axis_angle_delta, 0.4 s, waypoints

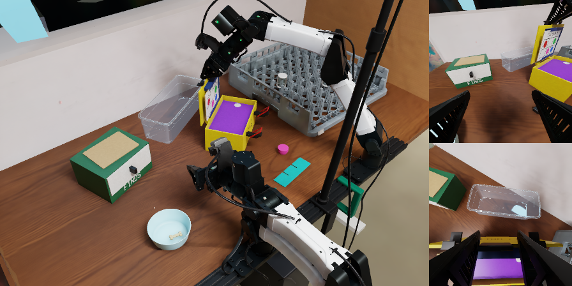R 499 33 253, 56 34 -76, 56 -83 4, 55. L 242 245 159, 99 -1 -16, -2 -100 -6, 96. Camera -356 698 881, 58 -48 -66, -63 -77 0

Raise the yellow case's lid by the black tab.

right position: -2.7 -1.3 1.1; rotation: 0.64 -0.76 0.03 13.8; gripper: 5.6
left position: 0.0 0.0 0.0
